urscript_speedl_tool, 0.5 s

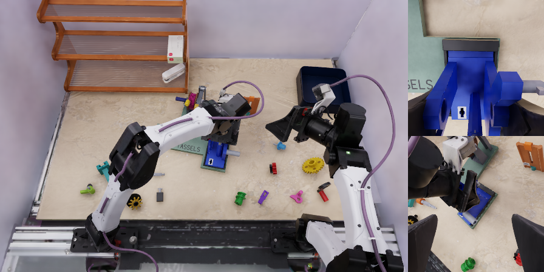R 228 720 440, -63 32 71, 75 50 43, 90. L 63 893 482, 7 90 44, 98 1 -19, 65. Camera 966, 1 88 48, 100 -1 0

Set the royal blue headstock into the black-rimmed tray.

speedl(in_tool([0.000, 0.000, 0.000, 0.00, 0.00, 0.00]), a=5) # right
rq_move(0) # right
speedl(in_tool([0.005, 0.007, 0.002, 0.00, -0.01, 0.00]), a=5) # left
rq_move(187) # left
